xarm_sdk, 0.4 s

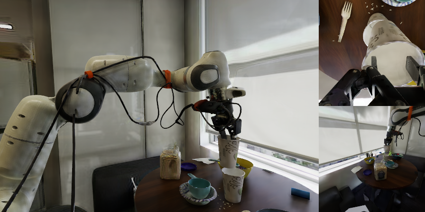R 719 -45 245, 24 -2 -97, 6 100 0, 50. Camera 168 -555 424, 43 90 -6, 90 -43 -1
arm.set_servo_cartesian([718.7, -45.2, 245.1, 180.0, 13.7, 176.3])
arm.set_gripper_position(481)

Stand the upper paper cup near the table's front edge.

arm.set_servo_cartesian([654.3, -17.7, 247.9, 180.0, 14.9, 178.0])
arm.set_gripper_position(486)
